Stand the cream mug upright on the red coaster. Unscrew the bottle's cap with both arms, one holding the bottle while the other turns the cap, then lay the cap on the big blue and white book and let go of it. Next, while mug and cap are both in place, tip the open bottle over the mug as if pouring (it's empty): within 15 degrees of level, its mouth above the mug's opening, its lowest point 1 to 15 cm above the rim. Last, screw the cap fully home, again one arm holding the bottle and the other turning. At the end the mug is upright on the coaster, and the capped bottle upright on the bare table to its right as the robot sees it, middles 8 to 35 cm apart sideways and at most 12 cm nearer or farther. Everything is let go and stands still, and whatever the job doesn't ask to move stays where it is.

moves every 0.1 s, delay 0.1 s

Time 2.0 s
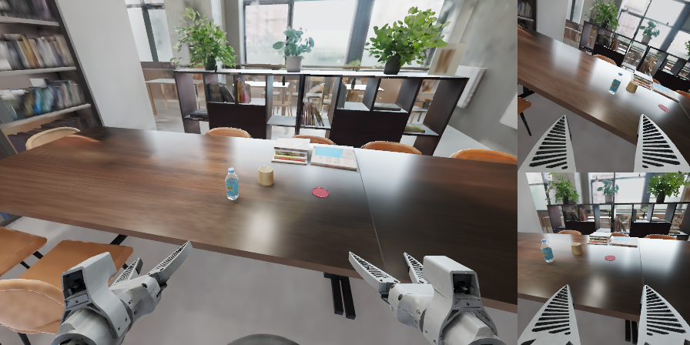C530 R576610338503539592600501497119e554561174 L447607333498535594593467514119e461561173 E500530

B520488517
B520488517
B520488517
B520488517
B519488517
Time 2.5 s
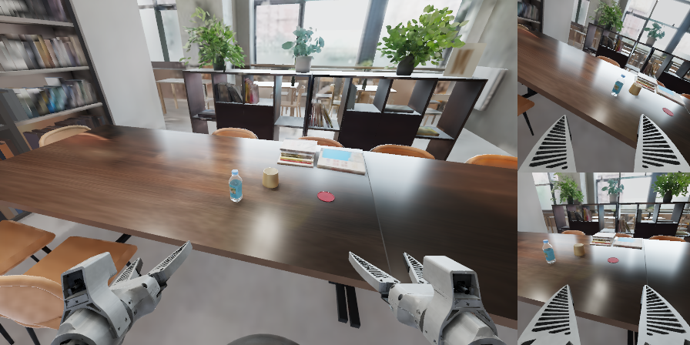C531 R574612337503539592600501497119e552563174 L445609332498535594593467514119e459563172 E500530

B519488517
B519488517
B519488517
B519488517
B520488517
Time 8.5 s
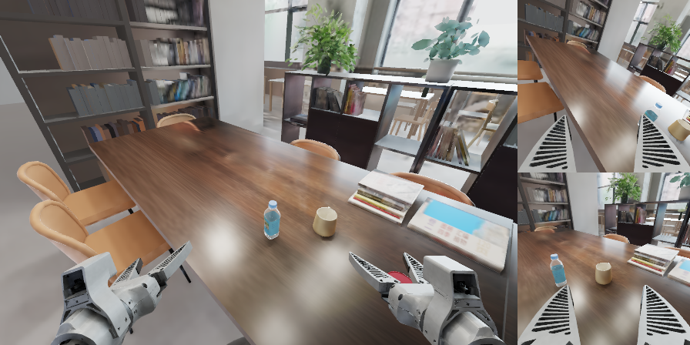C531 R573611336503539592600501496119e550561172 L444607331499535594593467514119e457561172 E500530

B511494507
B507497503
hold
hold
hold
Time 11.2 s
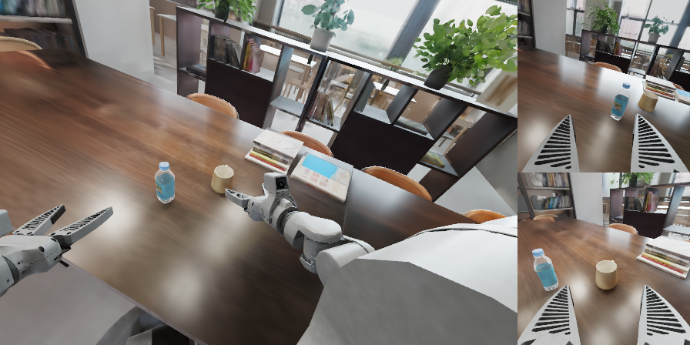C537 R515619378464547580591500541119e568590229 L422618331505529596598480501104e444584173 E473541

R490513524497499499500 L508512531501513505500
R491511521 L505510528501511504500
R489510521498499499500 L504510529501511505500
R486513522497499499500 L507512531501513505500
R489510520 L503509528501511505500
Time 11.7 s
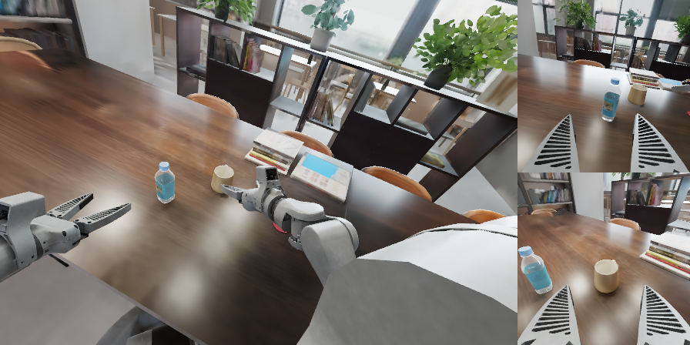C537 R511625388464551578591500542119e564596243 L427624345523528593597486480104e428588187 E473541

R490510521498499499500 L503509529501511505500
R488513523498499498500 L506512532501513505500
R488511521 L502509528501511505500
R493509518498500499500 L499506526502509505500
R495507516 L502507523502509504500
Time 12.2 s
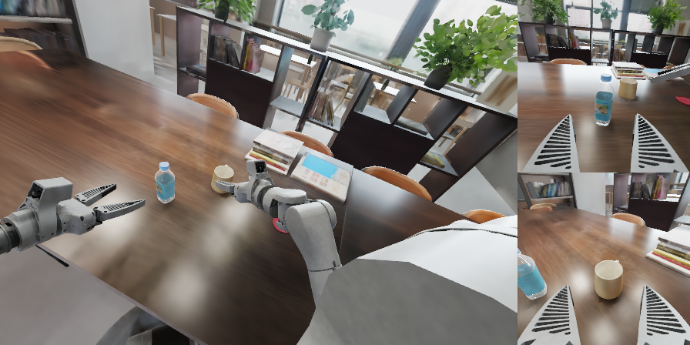C537 R505631398464554576590500543119e560599255 L431630358540529587591493460104e416588205 E473541

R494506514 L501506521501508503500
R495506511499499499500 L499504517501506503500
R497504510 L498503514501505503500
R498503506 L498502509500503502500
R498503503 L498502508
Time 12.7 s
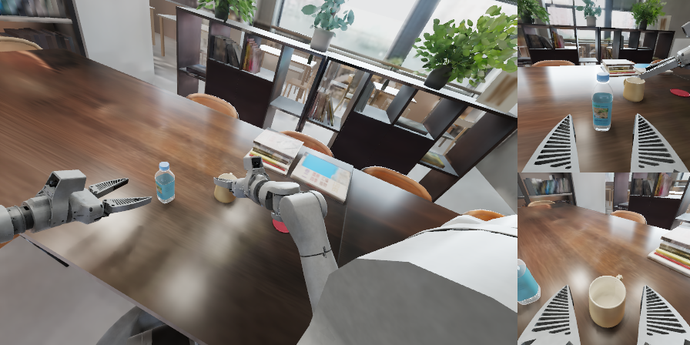C537 R503633403464556575590500543119e558600262 L432633366549529582586497449104e410587218 E473541

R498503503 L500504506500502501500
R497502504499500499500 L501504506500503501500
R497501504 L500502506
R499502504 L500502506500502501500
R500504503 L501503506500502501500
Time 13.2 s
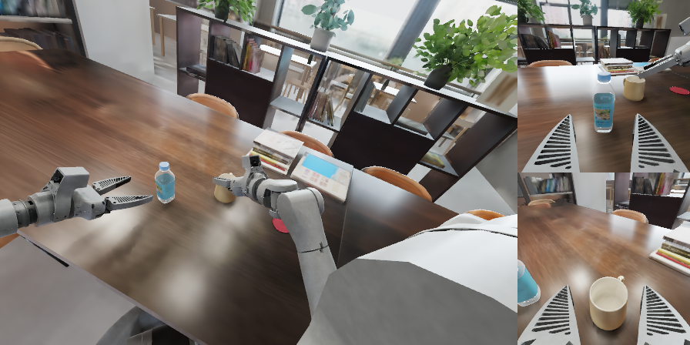C537 R502634404464556574590501543119e557600264 L433634369552530580584498446104e409586223 E473541

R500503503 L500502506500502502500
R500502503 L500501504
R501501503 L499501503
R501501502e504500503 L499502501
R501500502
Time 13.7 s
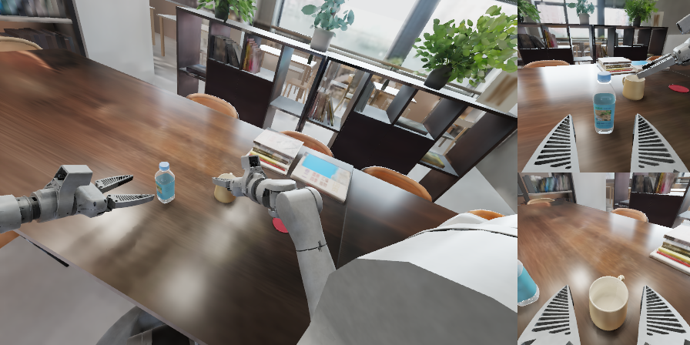C537 R502635405464557574590500543119e557600265 L433634371553531579583499444104e408585226 E473541

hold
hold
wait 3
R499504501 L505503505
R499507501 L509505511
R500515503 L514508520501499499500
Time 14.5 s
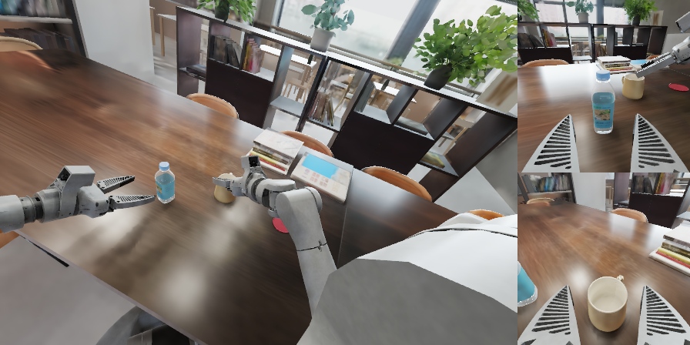C537 R502636405464557574590500543119e558600265 L434636372553531578583499444104e409585227 E473541

R500522503 L518509527501498500500
R501517501 L512505519
R501515502 L510503518
R501518505 L512508521
R499517506 L514507522
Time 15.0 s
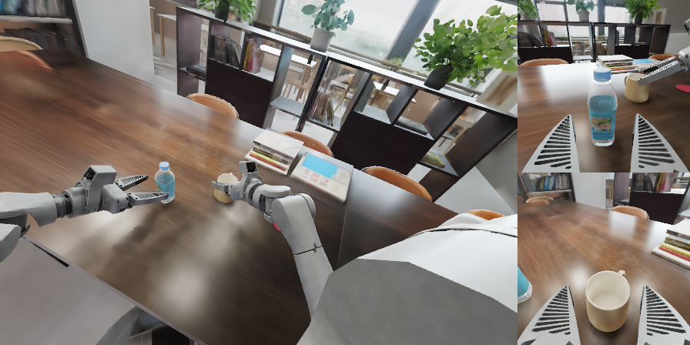C537 R501643407464557574590500543119e558600265 L442640381553531579583500445104e412586235 E473541

R498511508 L510504520
R498506507 L506502514
R499503506 L503501510
R500501503500500499460 L501501506500499500460
R500500502500500499460 L499500503500499500460
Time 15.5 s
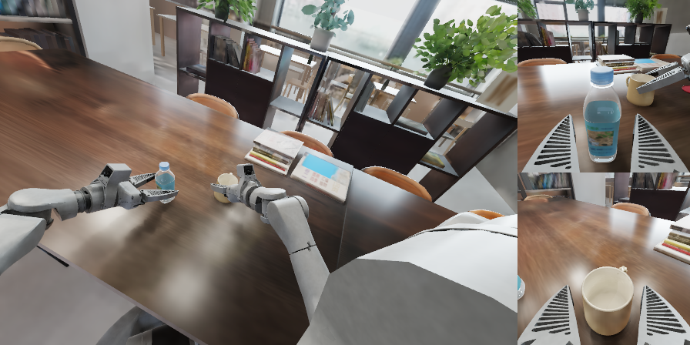C537 R500648410464557574590500543109e557600266 L446643388553531579583500445095e414586243 E473541

R501501500500500499460 L499500501500499500460
R502502500500500500460 L499500501500500500460
R502502500500500500460 L499501501500500500460
R502502500500500500460 L499500501500500500460
R502502500 L500500500500500500460
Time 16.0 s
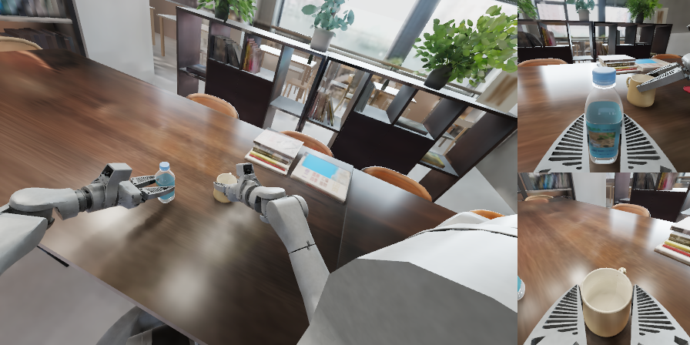C537 R499647410464557574590500543088e557600267 L446643388552531580584500445058e414586243 E473541

R502493500 L500491500
R502484500 L499483500
R501476501 L497479500
R499473502 L497478499
R498482502 L498486499
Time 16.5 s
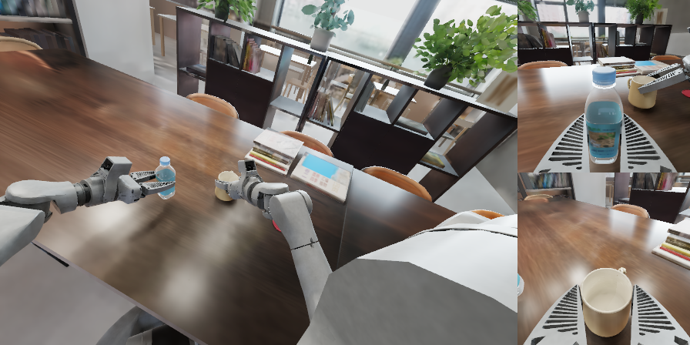C537 R501642409465557574590500543088e557600267 L446636388552531579584500445058e414586242 E473541

R498491502 L498496499
R499496502
R498496502
R499497502
R499498501
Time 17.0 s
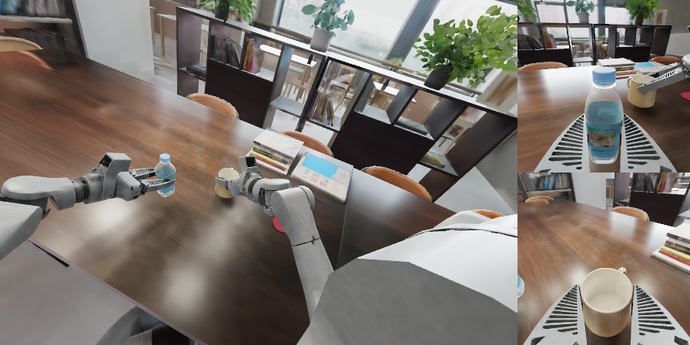C537 R500640410464557574590500543088e557600268 L446634388552531579584500445058e413586241 E473541

hold
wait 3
R511500496500501500490 L502499501
R522500491500503500490 L503498501
R530503485499504499490 L505497502501500500490
R532504483499504500490 L507497502502500501490
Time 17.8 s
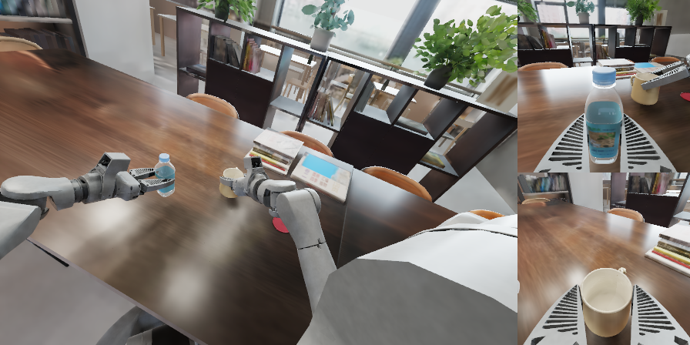C537 R506638409466556576591500541088e558600265 L446634388552531579584500445058e413586241 E473541

R535505483499504500490 L508497502
R522504487 L507499502
R521503487500502500490 L507498502502500501490
R527502485500503500490 L509497503503500502490
R533503483499504500490 L512497503503501502490
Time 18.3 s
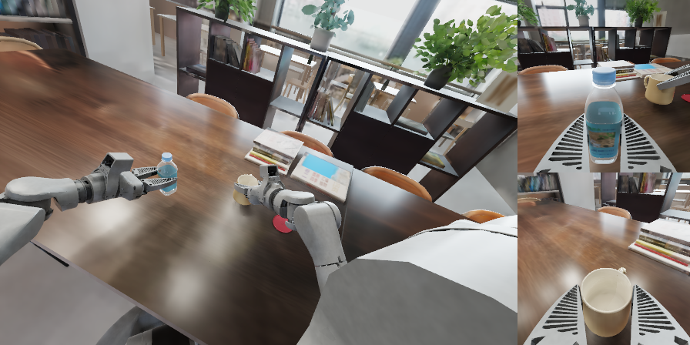C537 R521638403472556577594499535088e563599257 L448632389552529580584502445058e414587240 E473541

R521503487 L510498502
R521502488500502500490 L510497503502501502490
R527501486500503500490 L512496504503501503490
R533503483500504500490 L514494504503501502490
R521503487 L511496503
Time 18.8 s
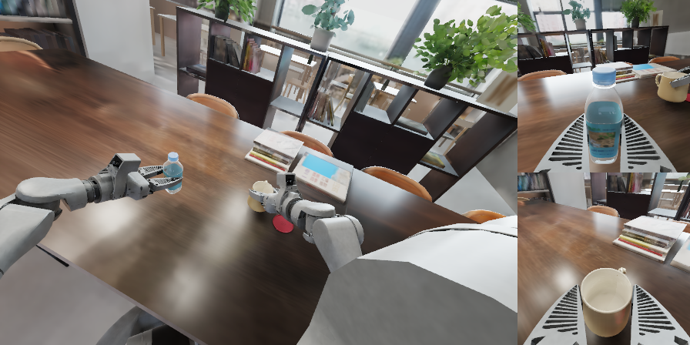C537 R537638397477557579596499529088e567597248 L453631390552527581583507444058e416587240 E473541

R522503487499502501490 L512495503503500502490
R528501486499503501490 L515494504504500503490
R534502484500504500490 L518493504504501503490
R521503488 L513495503503501502490
R522504487499503500490 L514494503504501502490
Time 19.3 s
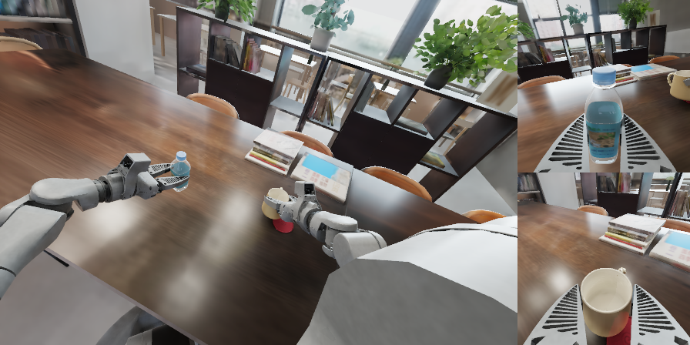C537 R551638392481556580597500524088e570594239 L458628391552525582582512444058e418589240 E473541

R527504486499503500490 L518493504505501503490
R529504486500503500490 L520492505505501503490
R518511489 L522490505505501503490
R510519492499501500490 L525488506506501504490
R505520495 L528487506507502504490
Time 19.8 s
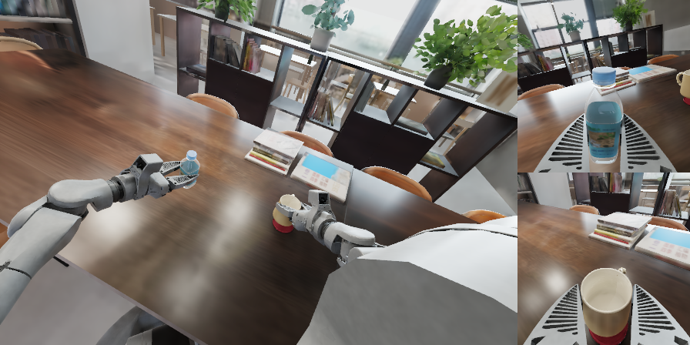C537 R562640387484556581598500519088e571592233 L466625393552522583580520444058e420590241 E473541

R501517498 L528488506507502504490
R500513498 L527489507507501505490
R500509498 L527490507507501505490
R499506498500500500532 L529489507508502504490
R499504498500500500532 L528490507508502504490
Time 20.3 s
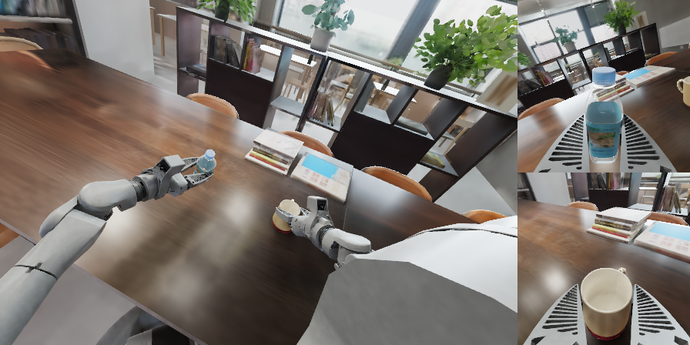C537 R563646386485557581598500519089e571591232 L479621396553516583577533445058e425591243 E473541

R500499494500500500530 L528491507507501504490
R502496489499500499506 L528491507507501504490
R503487483500500500500 L529492507507502504490
R505482477 L528492508508502504490
R501476479503498502460 L526492507507501504490
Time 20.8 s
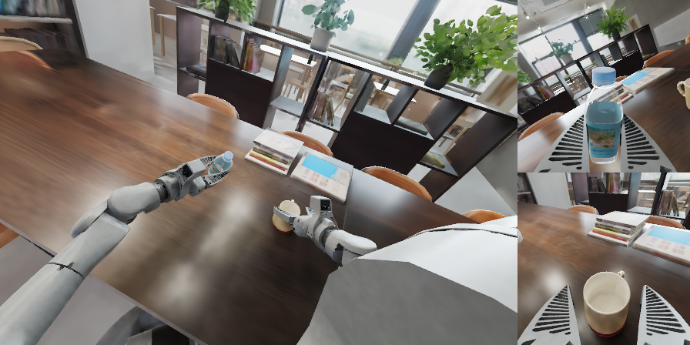C537 R564640383485555582598500518118e571589228 L492618400554510584572545448058e429591247 E473541

R498472484506497504460 L525493506507501504490
R498477489505498504460 L519494505505501503490
R490480494505498503481 L517494505505501503490
R480477499506498504489 L519494506505501503490
R477477500506498504500 L520494505505501503490
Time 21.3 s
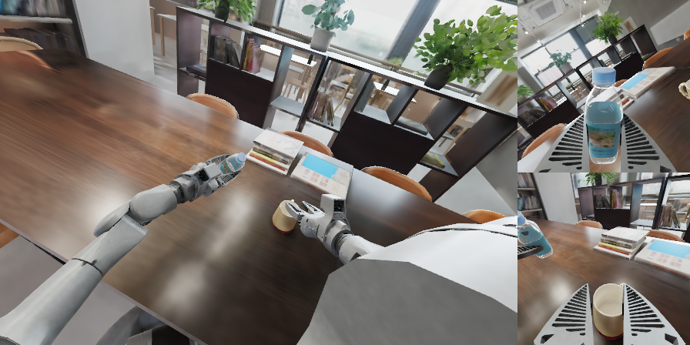C537 R561626379479546586597504522055e571583219 L502616402555506584569554451058e432590252 E473541

R477478501506498504500e503492491 L517494504505501503490
R475477502507497504500e506493492 L516494504505501502490
R474478502507497503500 L516495504504501502490
R474478502506498504500 L515495504504501502490
R475477503506498503500 L514494503504501502490
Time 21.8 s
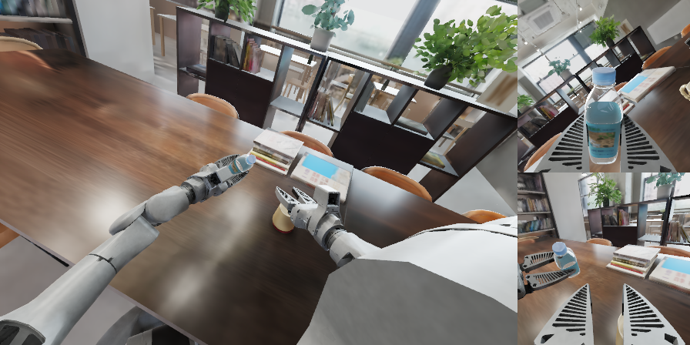C537 R548613381472533590596508527055e570581216 L509615404556503583566560454058e435589256 E473541

R476477503507498503500e502498498 L513495503503501502490
R477478504507498503500e504498499 L511495503503501502490
R479483502505498503500 L509496502
R483487501504498502500 L507496501
R486488502504499502500 L507496501
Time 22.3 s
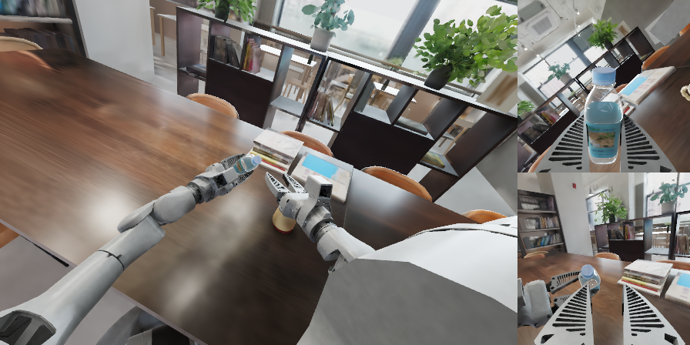C537 R536602382467522592594511531055e569581215 L513614405556501583564563455058e436588259 E473541

R488491502503499501500 L506497502502500501490
R494497501e505500501 L504498502
R495497501501499500500e506500501 L504497501
R492497500 L504497500
R492498500501499501500 L504497500
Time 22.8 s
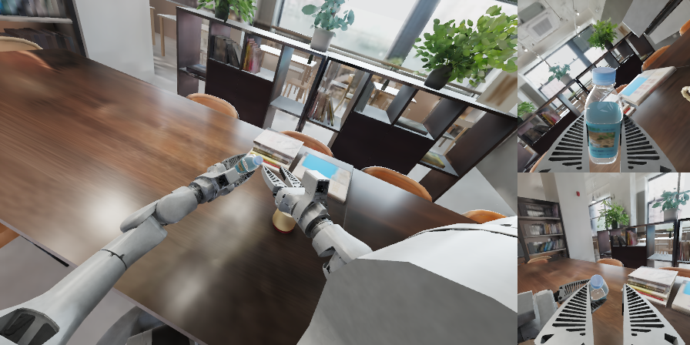C537 R532597384466517592594511533055e570581216 L514614406556501583563564456058e437588259 E473541

R493497500 L504497501
R495499500501500501500 L505497501
R495499500 L503498501
R496499500
R496499500501499500500 L501500501501500501490
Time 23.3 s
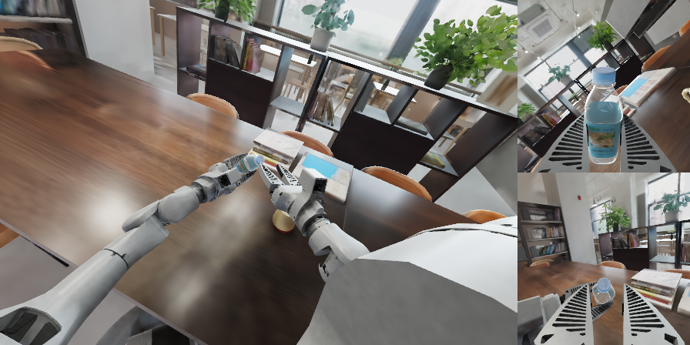C537 R530594384465515593593512533055e569581216 L515613406557500582563564456057e437588260 E473541

R497502500
R498503500
R499503500
R499503499
R499503499
R499503499
R499503499
R499502500
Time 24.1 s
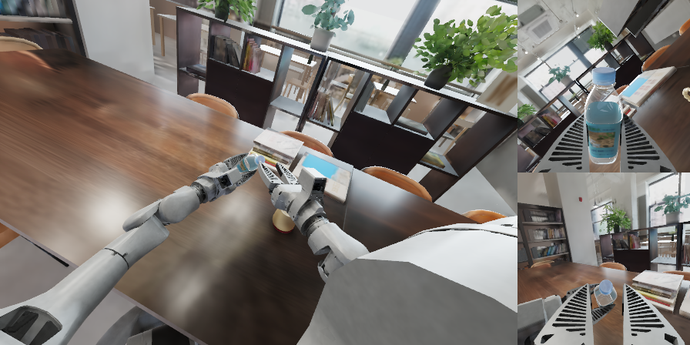C537 R529594384464514592593512534055e569582217 L515613406557500582563565457057e437587260 E473541

hold
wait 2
R498503505
R495504510
R492506519
R490507525
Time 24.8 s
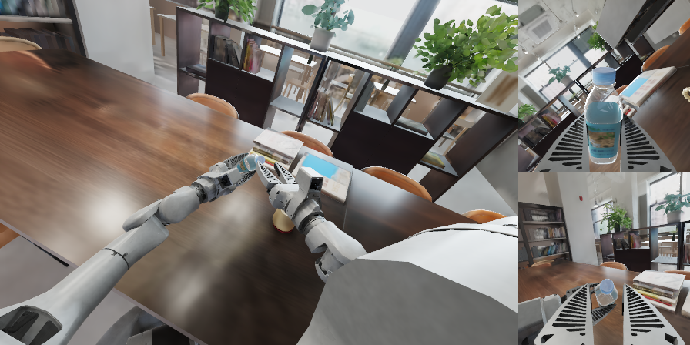C537 R527596386464514592593512534055e569584219 L515613406557500582563565457057e437587260 E473541

R491505523
R493503519
R496502513
R498501508
R499500504500500501460
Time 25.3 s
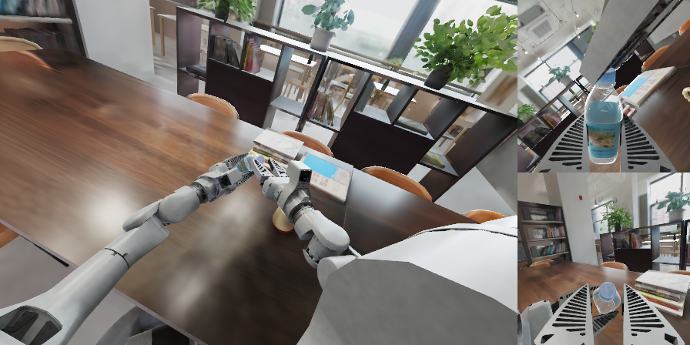C537 R524598394464514592593512535055e567589228 L515613406557500582563565457057e437587260 E473541

R500501502500500501460
R500500501500500501464
R500499501500500501473
R500499501500500501473
R500499501500500501473
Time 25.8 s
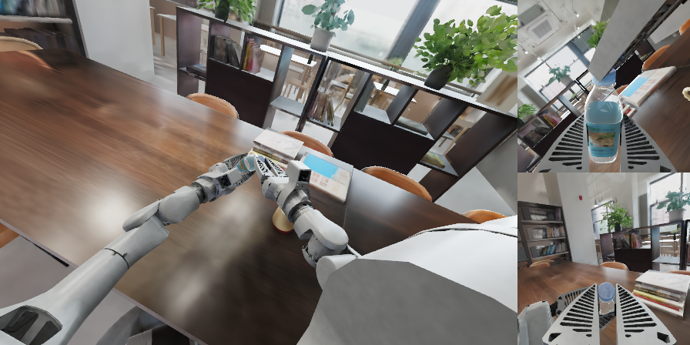C537 R523598395464514592593512534028e567590229 L515613406556500583563565457057e437587260 E473541

R500499501501497498490
R500499501502494495490
R499499500505490491490
R499499500507487489490
R499499500507486487490
R499499500507486486490
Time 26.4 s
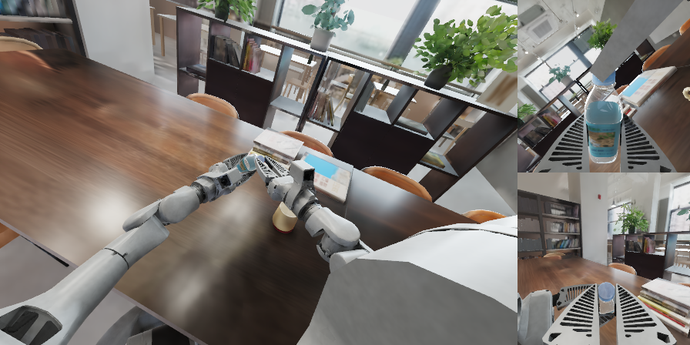C537 R523598395452513587587498549028e576590234 L515613406556500583563565457057e437587260 E473541

R498499500507485487490
R498499500507485487490
R498499500507485487490
R498499500507485486490
R498499500508485486490
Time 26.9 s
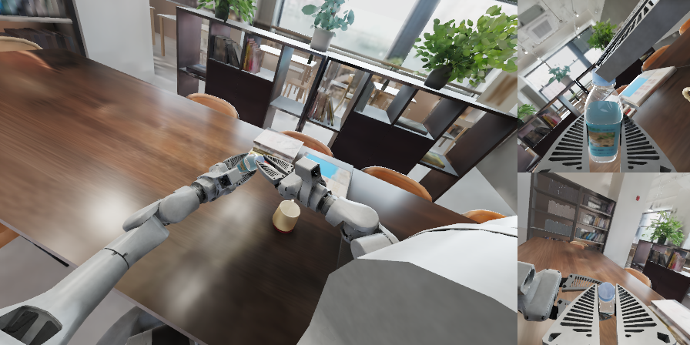C537 R523598395434516574569473567028e591589245 L515613406557500582563565457057e437587260 E473541

R498499500508485487490
R499499500507485487490
R499499500507485486490
R499498501508486486490
R499498501508486487490
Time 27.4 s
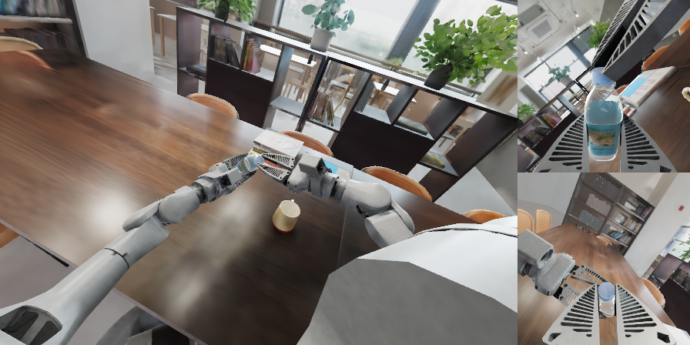C537 R522598394422524557541451577028e601585260 L515613406557500582563565457057e437587260 E473541

R499498500507485487490
R500498500507485486490
R500497500508485486490
R500497500508485487490
R500498500508485487490
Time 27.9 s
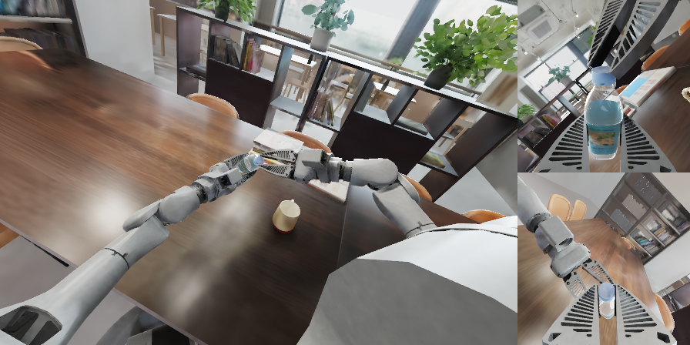C537 R522598393416537540508436576028e607579276 L515613406557500582563565457057e437587260 E473541

R500498500508485486490
R500497500508485486490e513470533
R501497499507485486490e514465532
R501498499507485486490
R501498499508485487490
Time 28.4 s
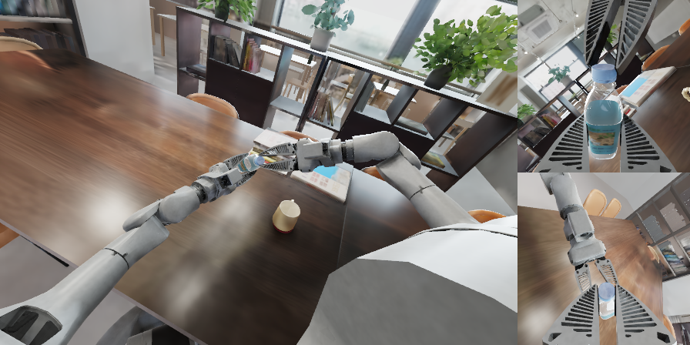C537 R522598392418552524474429565028e612567291 L515613406557500582563565457057e437587260 E473541

R502494497505491492490e507476516
R504490495502497497490e509482501
R506488490
R505487486
R502494489
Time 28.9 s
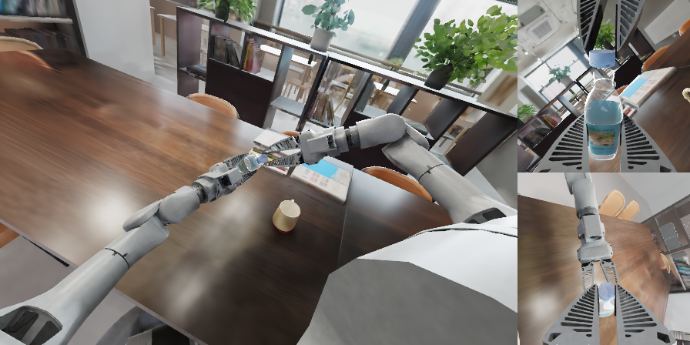C537 R524593390421558519461428557028e614559296 L516613406557500582563565457057e437587260 E473541

R500500495e504496496
Re503495499
R499498500
R499497500
R498496501
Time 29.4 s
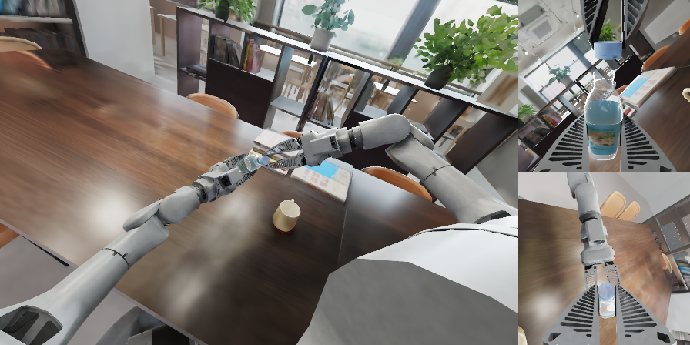C537 R525593388421559518460429558028e616558294 L516613406557500582563565457057e437587260 E473541

R498497500
hold
hold
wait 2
R506503504499504501490
R512506509497508502490
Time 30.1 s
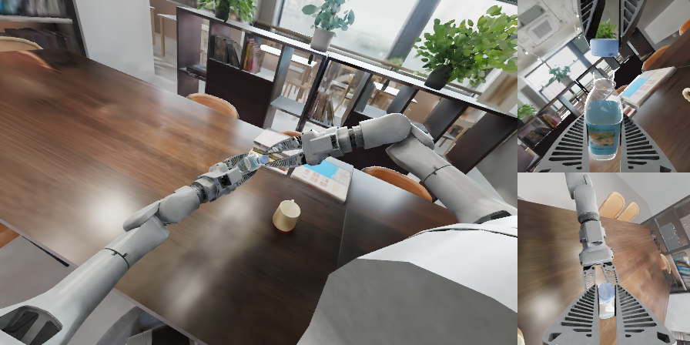C537 R524592388421558519462428558028e616558294 L515613406557500582563565457057e437587260 E473541

R522515514494513503490
R528518519493516504490e506504481
R520515513495512502490e506498486
R521518511494512502490
R525517515494515504490
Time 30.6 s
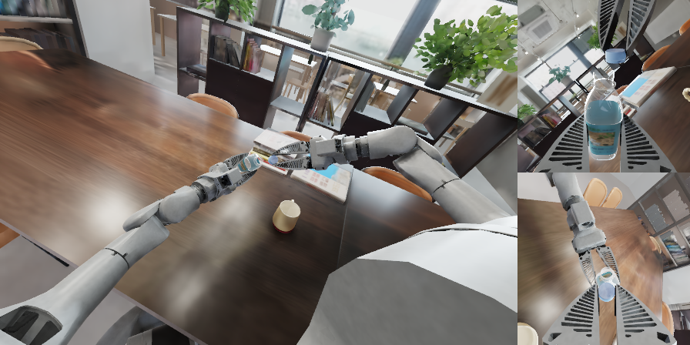C537 R534596395422555531479431569028e617560288 L515613406557500582563565457057e437587260 E473541

R520514512495512503490
R521515512495512502490
R526516517494515503490
R521514512495512503490
R521514512495512503490
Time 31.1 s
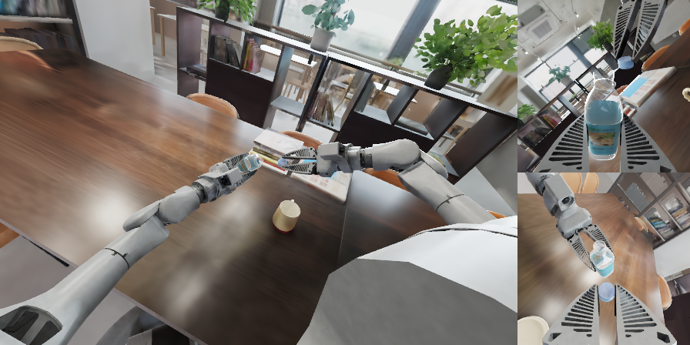C537 R545602403427554543500437578028e618564282 L515613406557500582563565457057e437587260 E473541

R526515517494515504490
R520512512496512503490
R520512512496512503490
R525515516494515504490
R519513512495512503490
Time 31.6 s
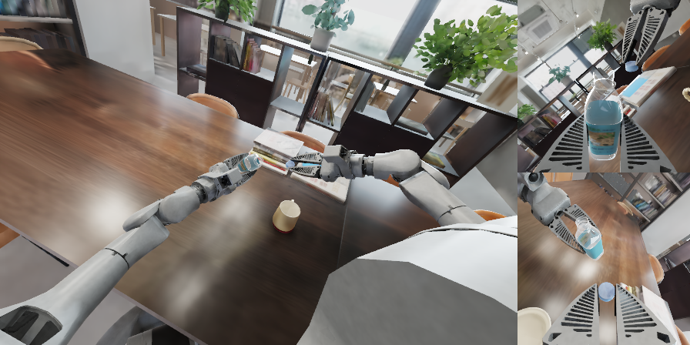C537 R555608410435553555521443580028e617566278 L515613406557500582563565457057e437587260 E473541

R519513511495512503490
R524516515494515504490
R519513511495511503490
R518512511495511504490
R524514517494515505490
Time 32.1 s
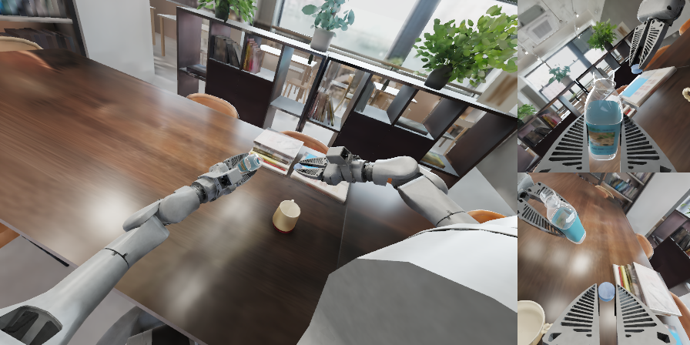C537 R566613417445554563541452577028e616568276 L515613406557500582563565457057e437587260 E473541

R519513512495512503490
R519512512495512503490
R524514516494515505490
R518512512495511503490
R520512513495512503490
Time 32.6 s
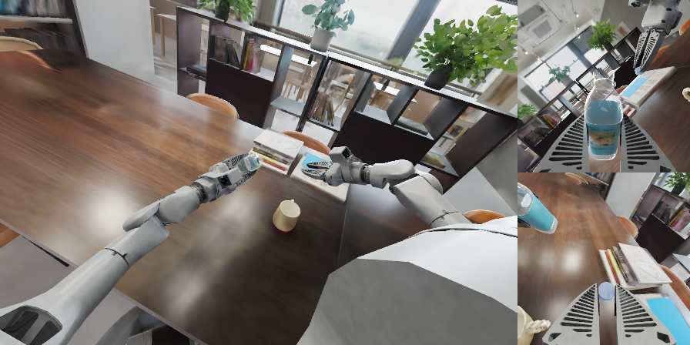C537 R577619424456557570561462570028e614570277 L515613406557500582563565457057e437587260 E473541

R524515517494515505490
R519511512496511503490
R519510513496512503490
R524514516494516505490
R518511512495511504490
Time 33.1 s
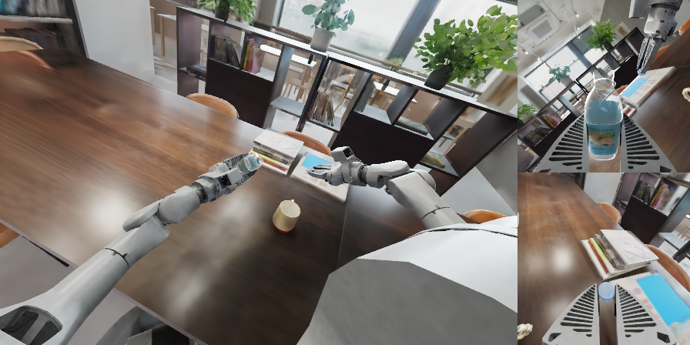C537 R587625430469560573577471557028e612572282 L515613406557500582563565457057e437587260 E473541

R519510513496511503490
R525514516494515504490
R518510512496511504490
R518508514496512504490
R524514517494516505490
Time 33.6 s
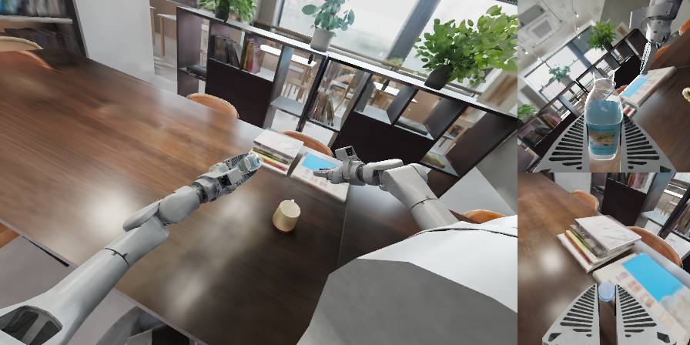C537 R598630437480564574589480541028e607574289 L515613406557500582563565457057e437587260 E473541

R517509513496511503490
R517507515496511504490
R523515516494515505490
R517508513496512504490
R515506515496511504490
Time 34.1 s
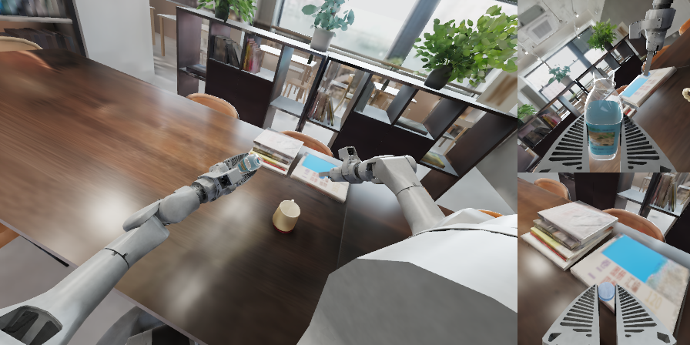C537 R609637443493570571597488521027e600574301 L515613406557500582563565457057e437587260 E473541

R522514516494515505490
R516507513496511504490
R508511514497510503490
R511524515496512503490
R507527515496511504490
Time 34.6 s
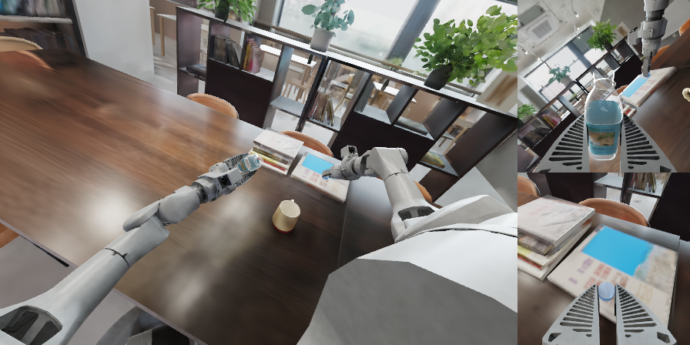C537 R617644449503575566600495501027e591572314 L515613406557500582563565457057e437587260 E473541

R503523516498509504490
R500517512499506502490
R498511507
R498507503
R499507501
